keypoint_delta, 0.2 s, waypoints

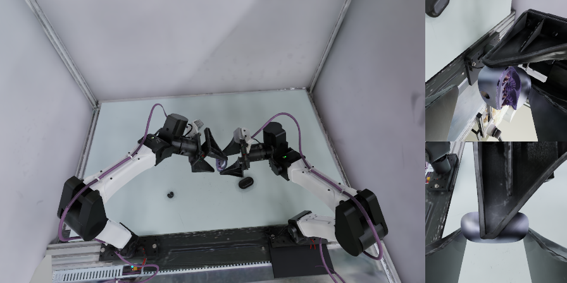R 20 730 402, -99 14 -8, -8 1 100, 64. L 3 728 404, 85 52 10, 52 -85 6, 80. Camera 956, -1 83 56, 100 2 0

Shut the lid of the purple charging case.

R500500500497500541503499459 L484497494498505499502497500
